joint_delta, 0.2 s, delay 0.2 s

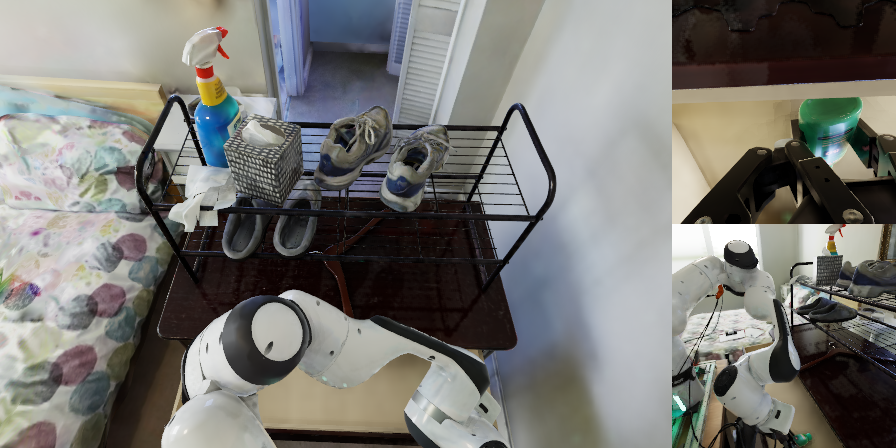R joints -137 -66 118 -150 130 113 -122, 354 -230 -95, 44 4 -90, -8 100 0, 38. Camera 133 13 903, 60 5 -80, 11 -99 1

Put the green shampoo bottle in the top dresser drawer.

R504501499497501501502468
